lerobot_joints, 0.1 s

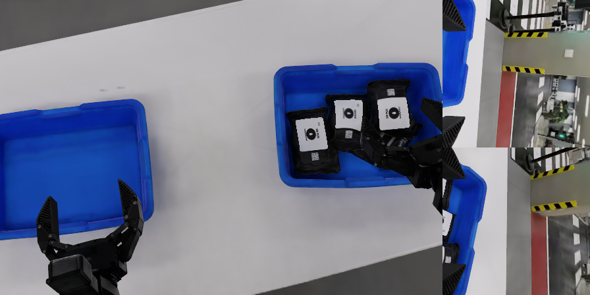R joints 17 -16 -11 -128 -22 42 5, 476 -278 195, 88 13 -45, 12 -99 -6, 104. L joints 27 9 -1 -130 13 20 6, 450 228 228, 97 0 -23, 1 -100 7, 104. Camera 219 66 1060, 27 -6 -96, -22 -98 0
{"right_j1.pos": 17.2, "right_j2.pos": -16.0, "right_j3.pos": -10.6, "right_j4.pos": -127.9, "right_j5.pos": -22.2, "right_j6.pos": 42.0, "right_j7.pos": 4.7, "right_grip.pos": 100, "left_j1.pos": 26.6, "left_j2.pos": 8.6, "left_j3.pos": -0.6, "left_j4.pos": -130.4, "left_j5.pos": 12.6, "left_j6.pos": 20.4, "left_j7.pos": 5.7, "left_grip.pos": 100}

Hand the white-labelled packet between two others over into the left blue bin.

{"right_j1.pos": 11.4, "right_j2.pos": -19.4, "right_j3.pos": -9.1, "right_j4.pos": -129.2, "right_j5.pos": -28.5, "right_j6.pos": 56.1, "right_j7.pos": -2.2, "right_grip.pos": 100, "left_j1.pos": 24.9, "left_j2.pos": 11.3, "left_j3.pos": -0.1, "left_j4.pos": -138.2, "left_j5.pos": 18.9, "left_j6.pos": 36.7, "left_j7.pos": 10.2, "left_grip.pos": 100}
